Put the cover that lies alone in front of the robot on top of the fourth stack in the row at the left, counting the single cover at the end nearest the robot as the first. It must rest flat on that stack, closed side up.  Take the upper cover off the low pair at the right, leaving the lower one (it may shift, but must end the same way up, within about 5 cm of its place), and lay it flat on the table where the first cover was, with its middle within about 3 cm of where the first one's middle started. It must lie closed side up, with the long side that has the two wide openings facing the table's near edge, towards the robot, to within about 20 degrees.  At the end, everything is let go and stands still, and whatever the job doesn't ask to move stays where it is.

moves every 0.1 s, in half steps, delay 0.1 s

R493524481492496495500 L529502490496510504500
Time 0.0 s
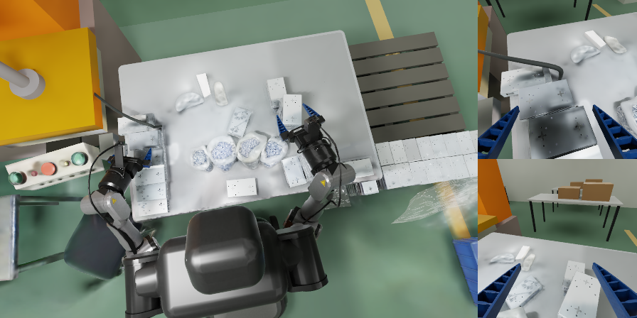C580 R544714335459525588591500542101e558740229 L393749307509560580599499489101e408739201

R489548465487492491500 L558504478491520507500
R489550463487492491500e542490451 L560506479491522509500e466484473
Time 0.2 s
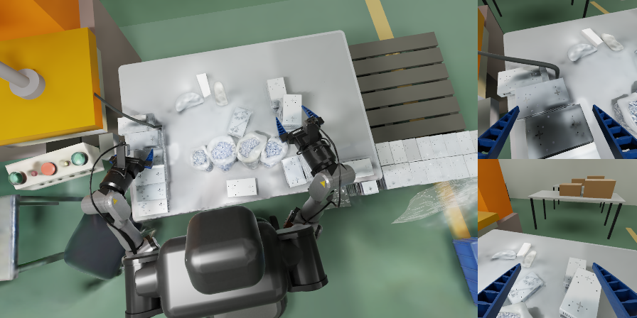C580 R543717332458529586590500544101e559740227 L397749305512561578599500484101e407739201

R489550461485492491500e554486446 L560506479493522510500e454478470
R487560455483490489500 L564510473491524511500
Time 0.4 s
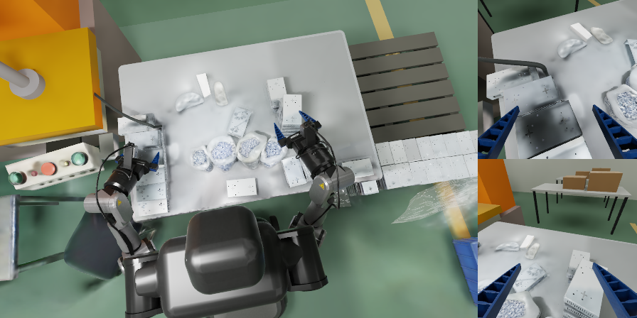C580 R542722329456534583589500546101e563739223 L403749304516564575597503477101e404738199

R489552461485492491500 L560508477491522507500
R489550461485492491500e541480459 L560506477491520507500e460478493
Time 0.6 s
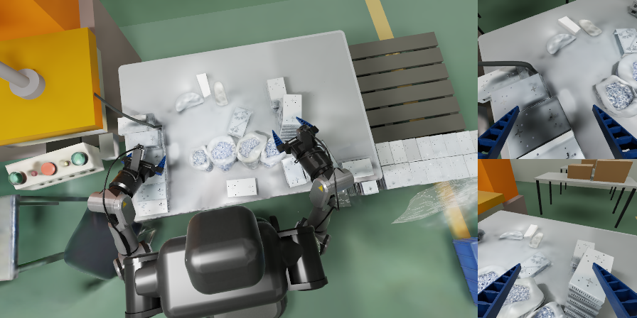C580 R541727324455540580587499549101e566738218 L410750301520567572595506468101e401736197

R487554459485490491500e552472454 L566504477491522509500e450470498
R489554459485490489500 L562508475491524509500
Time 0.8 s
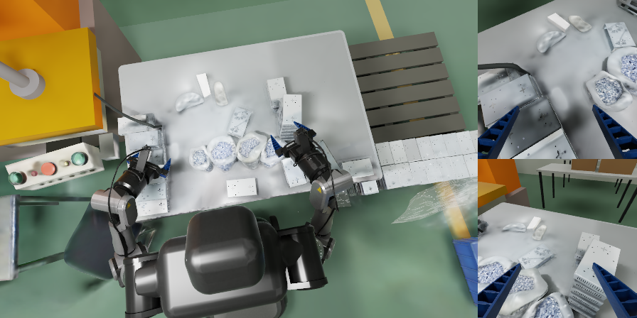C580 R540732320454546576585499552101e570737215 L416750299523569568592507462101e398734197

R493552457485494491494 L562506477491522509500
R496552454483496489494e531476464 L566506477491524509500e462474521
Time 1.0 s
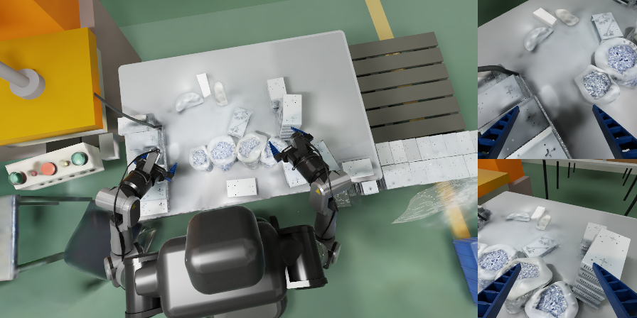C580 R539738316453551572584499555100e573735211 L422751296526573564588508454101e395732198

R495550458485496491500e539472467 L560506481493522510500e454466521
R499550456485496489500 L558512478493522510500
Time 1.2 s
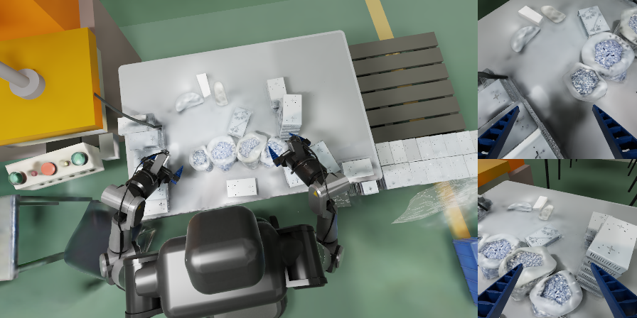C580 R538743312454557568583500556096e575733207 L429752294529575559584510447101e392730200

R504552450483498491500 L566512477491524509500
R504546454485498491500e524474472 L560510479491522509500e475476542
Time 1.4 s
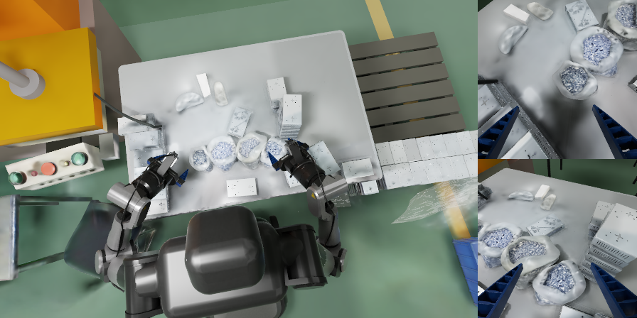C580 R538748307456562565583500556096e578730204 L435754291531578554579511440101e389728203

R510546455483502491500e530470470 L562512481493522508500e471470544
R512548449483502489500 L564518477493524510500
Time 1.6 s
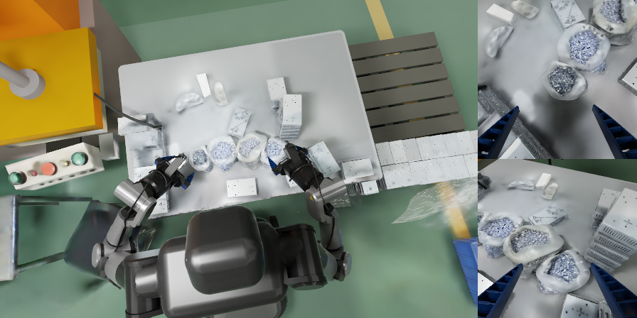C580 R539753303458567561583501556096e579728201 L441755289532581549574511434101e387726207

R510544453485502491500 L560516479493522510500
R512542451485504493495 L562516479493522508500e498482556
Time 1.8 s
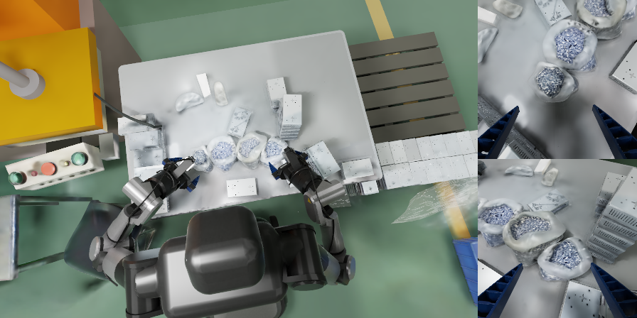C580 R540757298461572557583501555096e581726198 L448757286533583544568511428101e387724212

R518540449483506491495e520468469 L564520479491524507500e497476562
R518540451483508491500e528464474 L558524478491524511500
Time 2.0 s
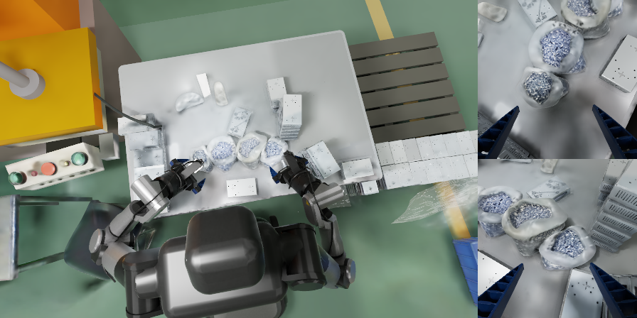C580 R542762293465577554585502553093e581725195 L454759284534585539562511422101e387723217

R518540451485506489500 L560524479493522510500
R518540447485506491500 L564526479493522508500
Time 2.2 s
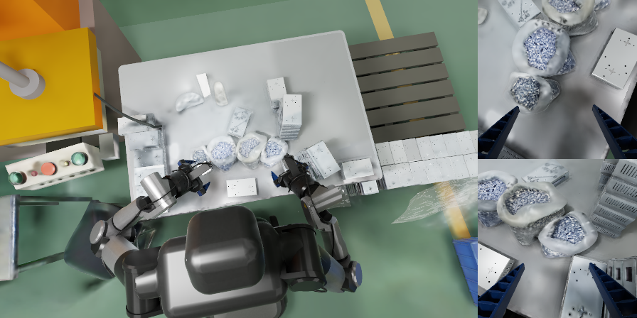C580 R544766288469581550586501551091e583721193 L460761282534588534555511417101e388722224

R518538449485508493500 L562526479491522509500e521480566
R522538452485510493500e514472479 L560526479491522509500e527478568
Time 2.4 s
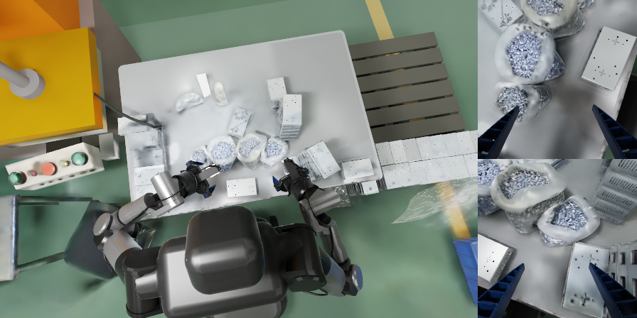C580 R546770283473584546587501549091e583720190 L467764279534590528548509413101e391721229

R522538452485510493500e519468483 L560528479493522510500
R524538450483506491500 L562532477493522510500
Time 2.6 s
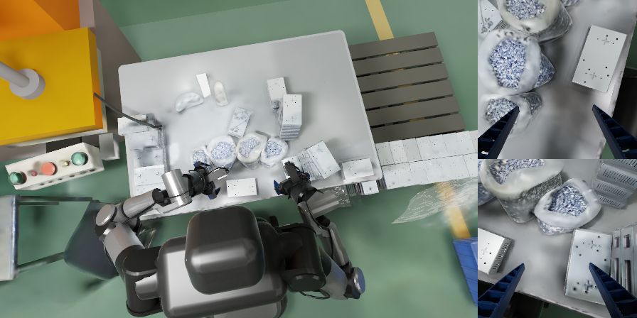C580 R548774278477587543589501545091e584718188 L473767277533592523541508409101e394720236

R529536458485510491500 L562530477491522507500e546488556
R539534465487514493500 L560530479491522507500e548482556
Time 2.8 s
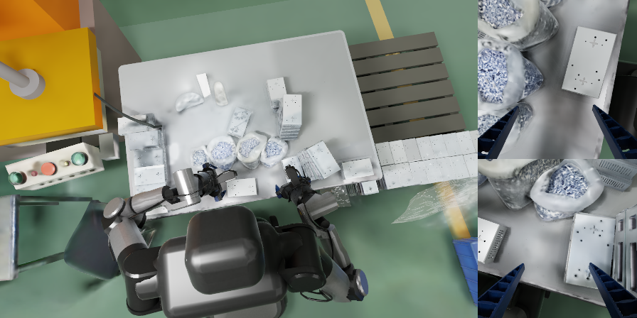C580 R551777274481590538591501542091e585716186 L479771275532593518534506406101e399720241

R537530469486516495500e516478495 L554528482493522510500
R528520480490510495500e526474504 L535518487496514506500
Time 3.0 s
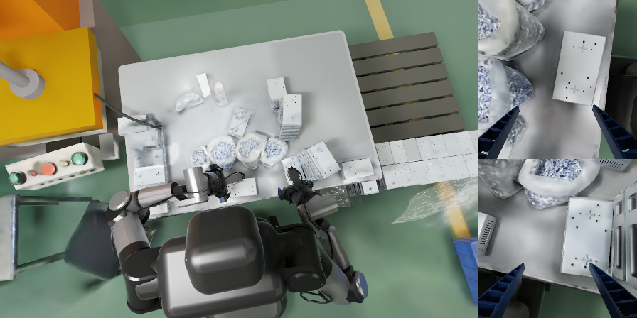C580 R555781270485593535593501537091e585715185 L485774273530594513526504404101e404718246

R523514490494506498500 L529514488498510504500
R525512492496508498500 L529514488496512506500e525468538
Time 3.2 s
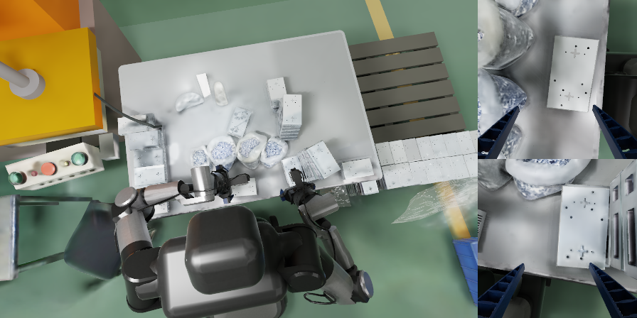C580 R558782269488594533594501534091e587713186 L489775271529595510522503403101e408718249

R525510494496508498500 L529512488496512504500e523458544
R521510494496508500500e519482508 L518510497500508504500
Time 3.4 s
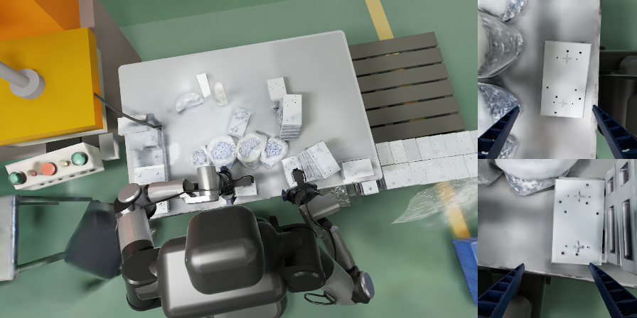C580 R560783268489594532595500531091e588712186 L492777270528596507518501402101e410716252

R516508495496506500500e523480510 L517510493498506504500
R513508493496502498500 L517508493498506502500e516472525
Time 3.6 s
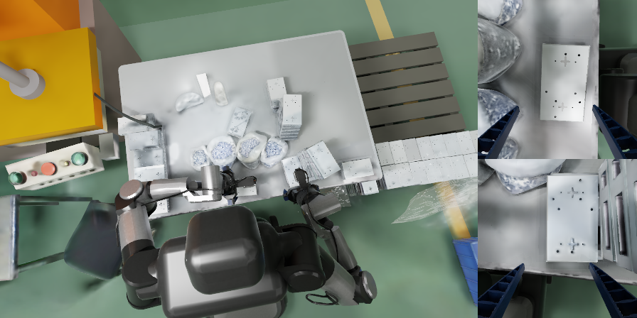C580 R562784267490595531596501528091e589711186 L494778269527596506516501401101e412713255

R508506497498504498500 L512506497e512464529
R508504497 L504506502502504504500
